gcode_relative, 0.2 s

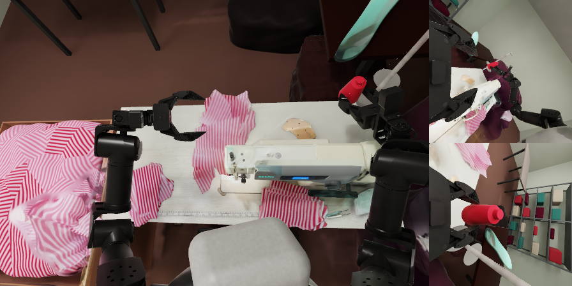R 623 -371 262, 87 17 -45, 24 -97 10, 62. L 483 108 392, 7 -98 -16, -88 2 -48, 92. Camera 150 -9 1072, 34 13 -93, 3 -99 -13

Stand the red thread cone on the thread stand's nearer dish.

T1 G91 G1 X1.8 Y-41.4 Z-8.2 A2.3 B3.9 C-10.3 S21.3
T2 G91 G1 X0.0 Y0.1 Z-1.1
